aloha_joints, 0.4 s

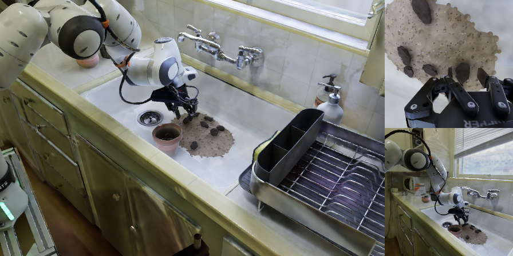R joints 1 50 10 -94 -32 149 2, 696 118 48, 17 -11 -98, -52 83 -18, 50. Camera 91 -843 918, 43 64 -63, 83 -56 0
[0.024, 0.869, 0.180, -1.635, -0.559, 2.607, 0.034, 0.59]

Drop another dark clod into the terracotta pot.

[0.033, 0.924, 0.169, -1.579, -0.567, 2.612, 0.036, 0.59]
